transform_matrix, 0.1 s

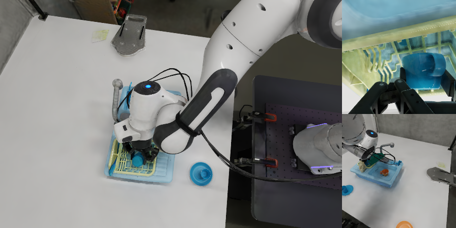R 645 140 108, 11 50 -86, -98 22 1, 52. Camera 513 174 829, 5 -31 -95, -99 -15 0
matrix: -0.189 -0.976 0.106 0.645 -0.840 0.217 0.498 0.140 -0.509 0.005 -0.861 0.108; gripper: 0.052

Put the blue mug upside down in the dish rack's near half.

matrix: -0.187 -0.976 0.110 0.642 -0.834 0.217 0.507 0.137 -0.519 0.003 -0.855 0.100; gripper: 0.012
